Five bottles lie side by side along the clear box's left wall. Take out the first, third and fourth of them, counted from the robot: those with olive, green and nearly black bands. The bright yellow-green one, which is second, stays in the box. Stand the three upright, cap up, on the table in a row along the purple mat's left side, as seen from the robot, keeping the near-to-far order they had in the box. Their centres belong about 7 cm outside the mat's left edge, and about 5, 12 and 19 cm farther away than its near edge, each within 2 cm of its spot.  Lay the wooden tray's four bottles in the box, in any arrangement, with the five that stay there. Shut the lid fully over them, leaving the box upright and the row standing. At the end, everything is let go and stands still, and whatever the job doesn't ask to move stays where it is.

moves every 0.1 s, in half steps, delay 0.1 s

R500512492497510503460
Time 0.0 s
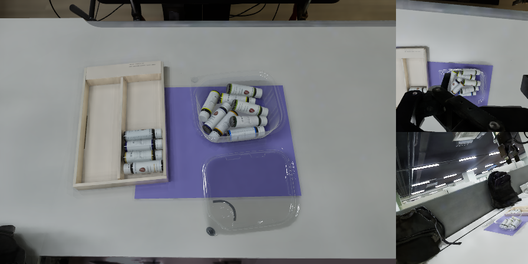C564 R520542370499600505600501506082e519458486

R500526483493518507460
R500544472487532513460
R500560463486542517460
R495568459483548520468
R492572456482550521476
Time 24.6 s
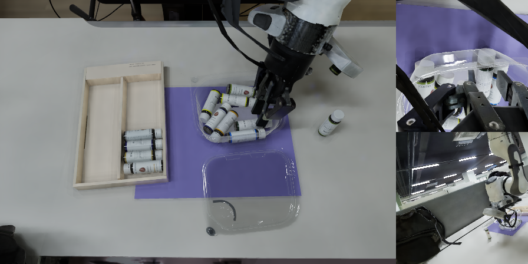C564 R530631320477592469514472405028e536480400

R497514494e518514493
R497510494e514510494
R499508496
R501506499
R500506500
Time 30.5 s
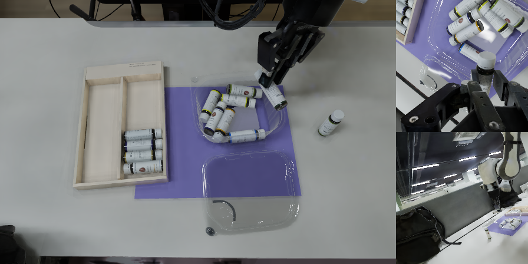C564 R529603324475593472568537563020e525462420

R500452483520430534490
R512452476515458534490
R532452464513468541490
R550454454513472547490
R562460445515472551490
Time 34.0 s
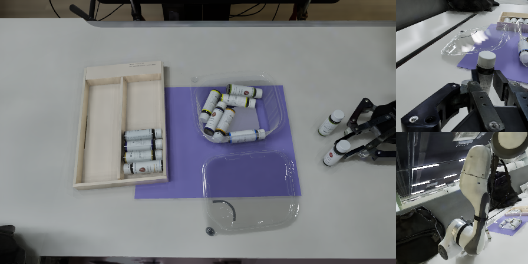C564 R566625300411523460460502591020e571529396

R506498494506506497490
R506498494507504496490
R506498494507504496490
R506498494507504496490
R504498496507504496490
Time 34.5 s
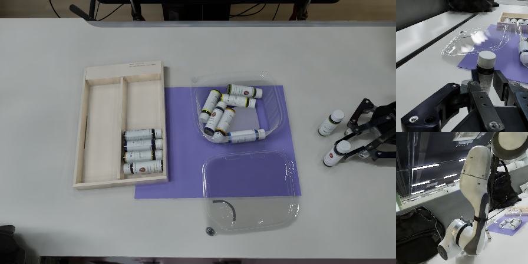C564 R566625300411523460460501591020e571529396

R504498499504506496490
R501498501504506496490
hold
R501498504
R500498506
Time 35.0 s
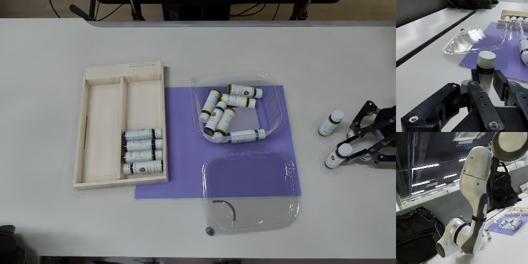C564 R566625299411526463461500592020e571530396

R500498506
R499498507
R499498507
R500498506
R499498504
hold
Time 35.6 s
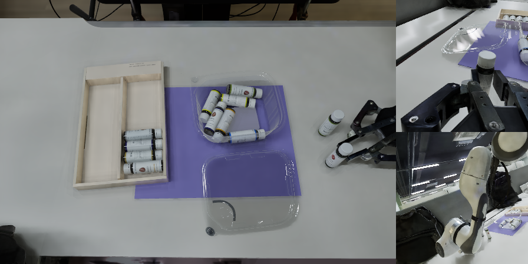C564 R566625299411526463462500593020e570530396

hold
hold
R499498501499500501516
R499500501499500501516
R499500501499500501516
R499496499499498501508
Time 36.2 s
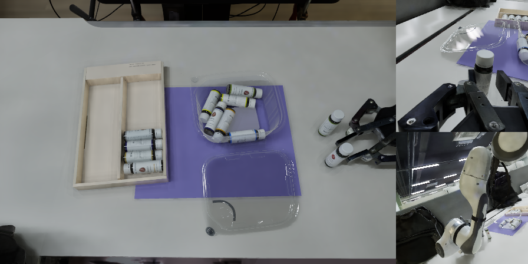C564 R566626300410526464462499593035e571530396

R513482501
R526472505
R537450511494506497500
R544430515493514493500
R544410515490526487500
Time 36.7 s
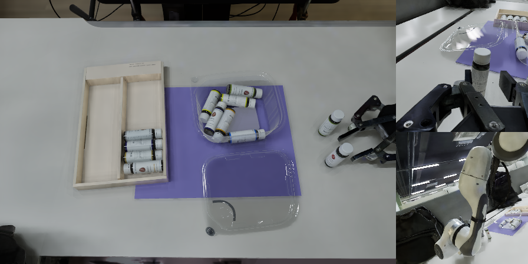C564 R570623302410526465464500593036e571530397

R540398514487534482500
R512400517487540479500
R488410521486544478500
R461428526486542478500
R445442528484540479500
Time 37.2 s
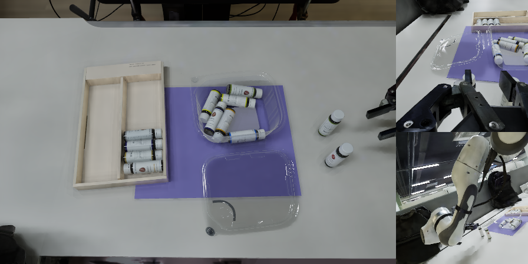C564 R572607306407534484487510599036e571525397

R454462522445546479500
R468476519405552483500
R485484516374558486500
R494490511364558490500
R496492504394542494500
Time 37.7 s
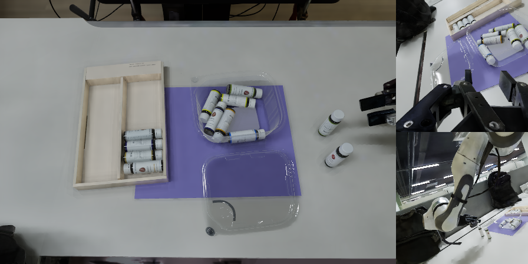C564 R567603309408539496521557579036e568519396

R496492499388544494500
R494492494377548492500
R494492492360556489500
R494492492354556489500
R494490492391542491500
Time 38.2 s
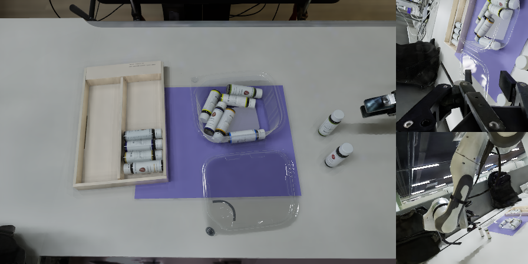C564 R567604310408539496538592509036e571519398

R496490493388542491500
R496490493378548490500
R477494500401546490464
R461498509433540488464
R437504519460538484468
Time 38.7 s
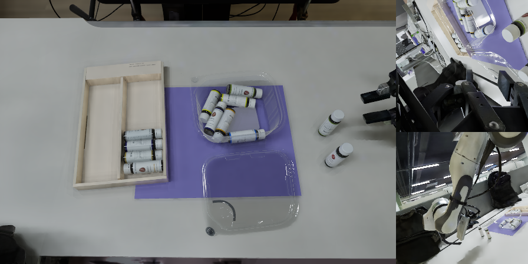C564 R566604311408539498534575443023e571518399

R418506526473540479477
R407506535477544475485
R403506539480546472494
R402506544480548472500
R404506546480548472500
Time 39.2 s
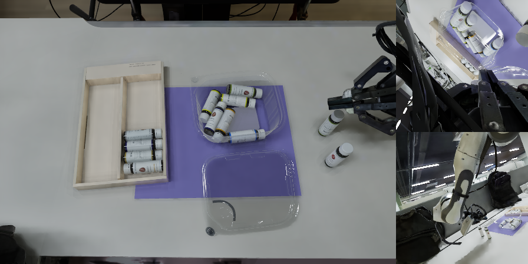C564 R552607316415550517523563426000e565510396

R407506549480548472500
R407508552478546473500
R409508553478546473500
R410508555478546473500
R412508556480548475500
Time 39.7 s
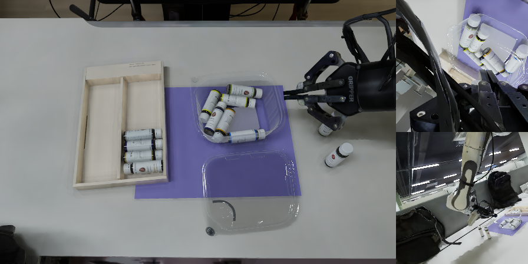C564 R535611323432564535507553415000e554498394

R417506553480544475500
R438502543483534480500
R454510539484526485500
R469514537487520487500
R478520534490516490500
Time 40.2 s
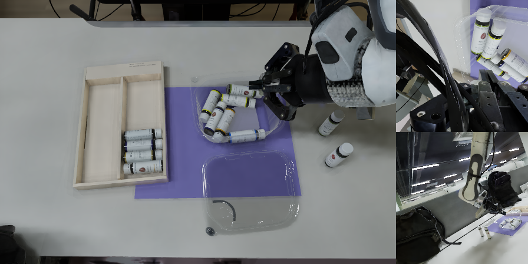C564 R524613330448573543493547412000e545490395

R481518529490512493500
R485516521491508494500
R490512516491506494500
R493510513493504496500
R493510510493502496500
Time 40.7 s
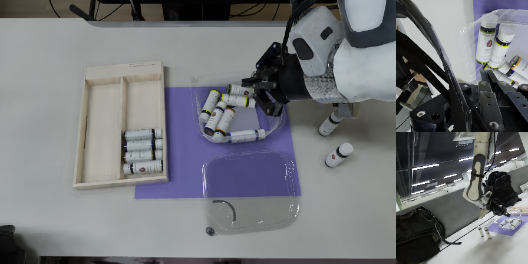C564 R522618334451575545490546412000e543489395

R493510510493502496500
R493512510493502496500
R494508509494502497500e502488510
R494502506494502497500e502488510
R494498500493502499500
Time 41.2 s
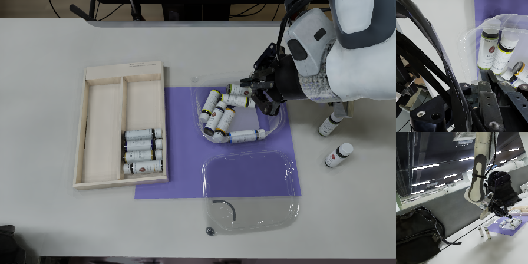C564 R522620336452576545489546412000e543489395

R494496497493500499500
R494496497493500499500
R494496500
R496496501
R497494503
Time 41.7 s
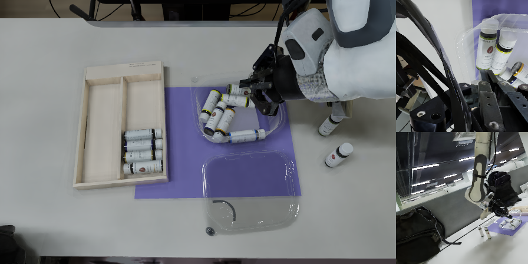C564 R521621335453577543489544411000e544488396

R500494503
R501494501
hold
hold
hold
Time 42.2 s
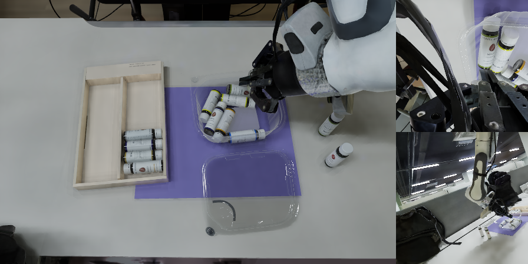C564 R521619336453578542489543410000e543487396

R499504499
R499504499
R499504499
R500504497
R500504497
R500504497
R499512496
R499520496501502499500
R500530494500504497500
R500538492501504496500
R498538490500504494500
R498536487501504496500
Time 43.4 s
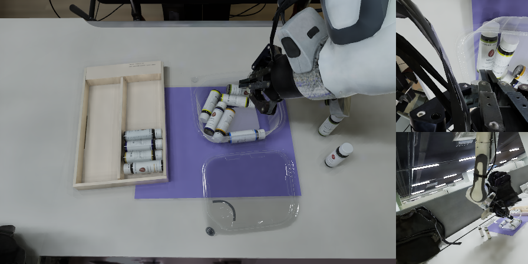C564 R521624337455578543489543410000e544489396

R500528486
R501524487
R503522489
R504522490
R504524490
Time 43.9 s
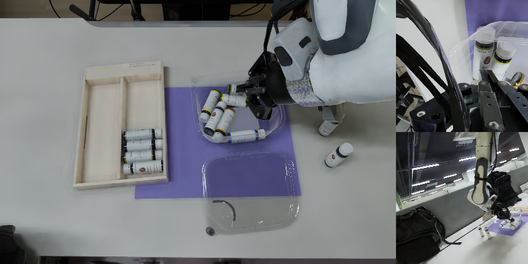C564 R520627336455578543488543410000e544491394

R504522490
R506522491
R506518491
R506514491
R506512491
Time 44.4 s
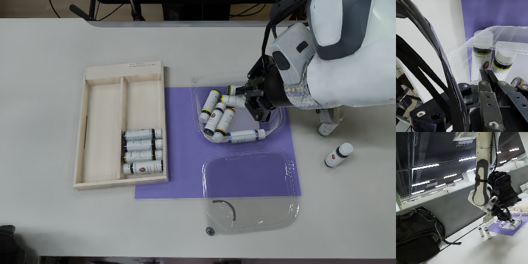C564 R520630337455578543488543410000e544492393

R506510491
R503506491
R501504493
R501504496
R500504500
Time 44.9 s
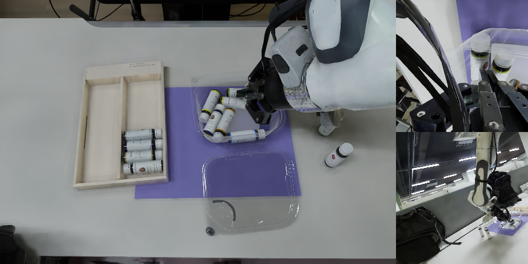C564 R521630335457579543488543410000e543493392

R501504501
R500504503
R500504503
R500504503
R500504503
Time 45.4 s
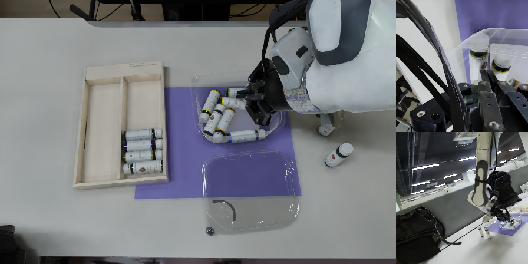C564 R521630335456579544488543411000e543493392

R500504503
R500504503
R500504503
R500504497
R500506492
R498506484
R497508477
R494510472
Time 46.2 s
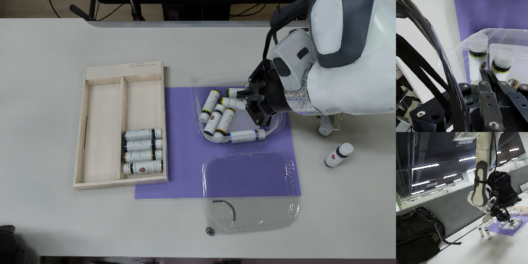C564 R521630334456578544487544411000e543494391

R494512469
R493514468
R491516466
R491518466
R491518466
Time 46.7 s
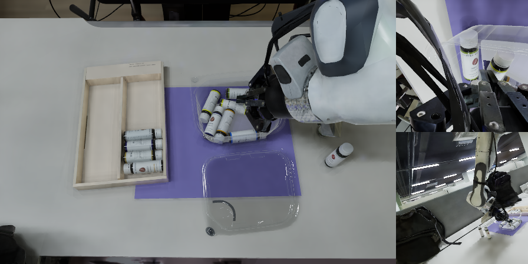C564 R520630331456578545486544411000e543497390

R493520470
R494520477
R496504482
R496490484
R500474494
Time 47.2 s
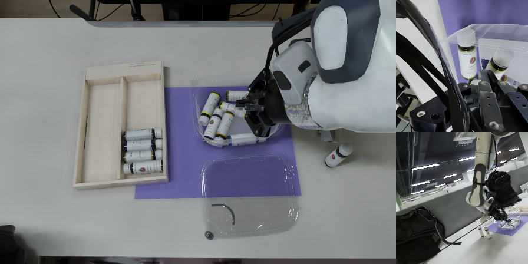C564 R520630329456578545486544411000e543498389

R504460504
R512448522497498497525
R520436539499498496525
R523430556500498497522
R525428566499498499514
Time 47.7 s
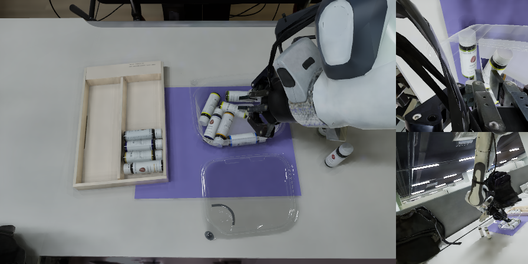C564 R522627329457578544488544411020e543495391

R515444562499498499505
R506460554
R496476544
R493482533
R493484524
